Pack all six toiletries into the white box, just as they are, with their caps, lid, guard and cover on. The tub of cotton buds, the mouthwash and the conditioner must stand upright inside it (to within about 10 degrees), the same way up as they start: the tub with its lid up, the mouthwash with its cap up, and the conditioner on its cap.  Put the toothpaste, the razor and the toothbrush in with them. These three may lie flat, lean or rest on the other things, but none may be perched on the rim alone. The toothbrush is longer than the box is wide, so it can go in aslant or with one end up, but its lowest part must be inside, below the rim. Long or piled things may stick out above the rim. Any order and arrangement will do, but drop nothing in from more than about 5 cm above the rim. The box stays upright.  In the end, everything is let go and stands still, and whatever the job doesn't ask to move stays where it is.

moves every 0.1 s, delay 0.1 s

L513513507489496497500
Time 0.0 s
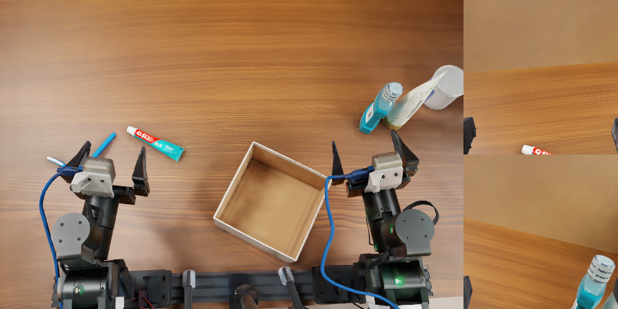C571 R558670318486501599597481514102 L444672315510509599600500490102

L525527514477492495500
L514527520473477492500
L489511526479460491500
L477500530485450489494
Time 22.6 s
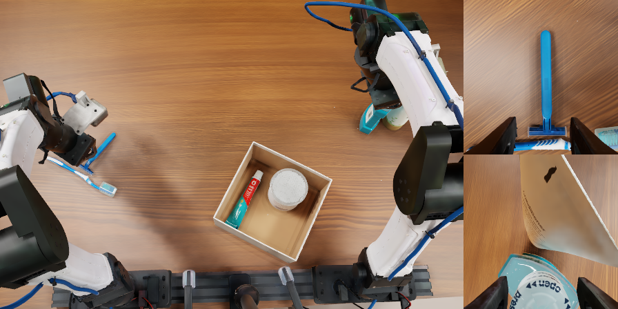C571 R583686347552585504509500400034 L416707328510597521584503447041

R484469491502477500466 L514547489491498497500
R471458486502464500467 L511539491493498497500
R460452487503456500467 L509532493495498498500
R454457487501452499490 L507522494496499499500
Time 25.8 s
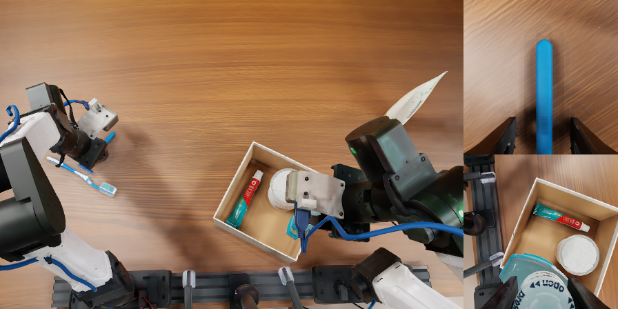C571 R527657281450586507510498599034 L419721328511598517586499448041

R493495495498497504490
R495496498499499503490
R497496499
R499497501
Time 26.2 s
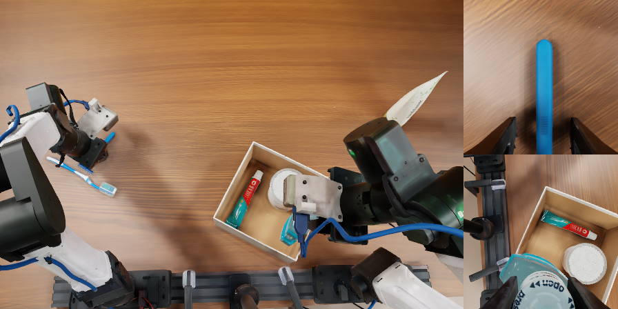C571 R526656279447585504508500600034 L419721328511598517586499448041

R499497502
R500498502
R500498502
R500497502
R500498502
R500498502
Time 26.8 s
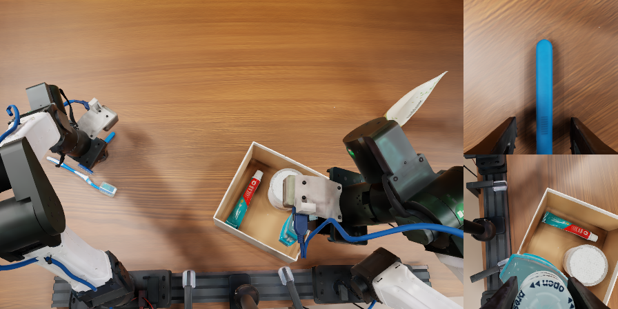C571 R525656279446584504508500600034 L419721328511598517586499448041

hold
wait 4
R501514497499499499490
R502528493
R504543492497500497490
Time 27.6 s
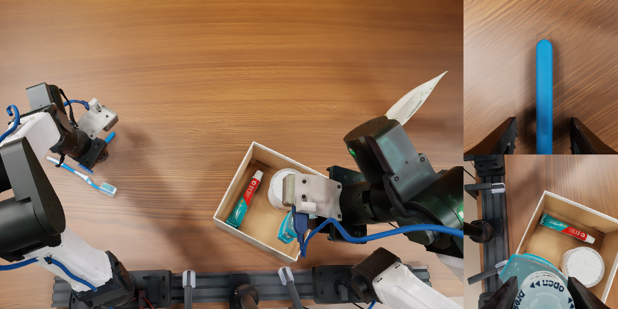C571 R524657281445583506508498600034 L419721328511598517586499448041

R506549490495500496490
R506548493496501497490
R507548493496501497490
R507546492496500498490
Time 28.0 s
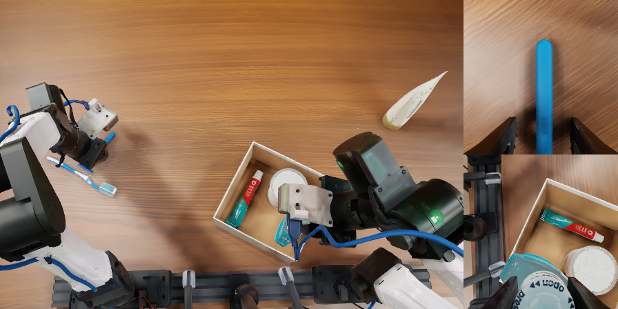C571 R525671279446584504507499600034 L419721328511598517586499448041

R507544492497500498490
R506538493497500498490
R505533493497499498490
R502523496498499499490
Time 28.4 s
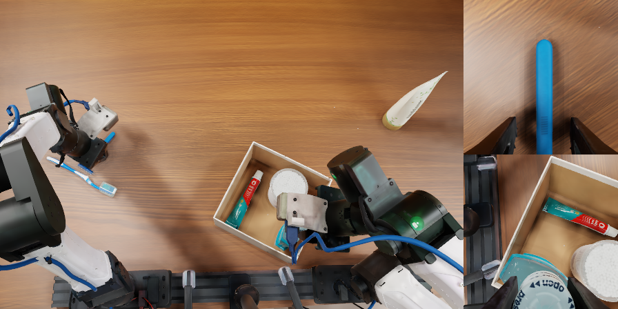C571 R526681279446584504508500600034 L419721328511598517586499448041

R501515498
R502511497
R503510496
R503510496
